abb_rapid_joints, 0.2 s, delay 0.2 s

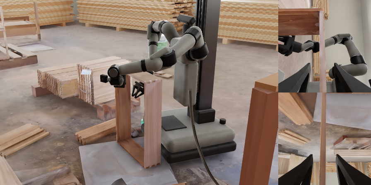R joints -57 86 -116 -127 -120 15 -32, 248 -215 324, 66 10 -74, -17 99 -2, 35. L joints -66 24 -63 -62 73 76 -92, 397 -26 547, -47 -88 3, 1 3 100, 36. Camera 939 1686 1087, -33 -88 -34, -93 36 0
T_ROB_R: MoveAbsJ [-57.4,86.2,-116.4,-127.4,-119.5,15.2,-32.4], vmax, fine, tool0;
T_ROB_R: g_MoveTo 35.4;
T_ROB_L: MoveAbsJ [-66.4,23.9,-62.7,-61.6,73.5,76.3,-92.3], vmax, fine, tool0;
T_ROB_L: g_MoveTo 35.5;

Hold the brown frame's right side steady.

T_ROB_R: MoveAbsJ [-57.3,86.3,-116.4,-127.5,-119.8,16.2,-32.7], vmax, fine, tool0;
T_ROB_R: g_MoveTo 36.0;
T_ROB_L: MoveAbsJ [-66.2,23.7,-62.5,-61.1,72.5,76.4,-92.8], vmax, fine, tool0;
T_ROB_L: g_MoveTo 36.1;
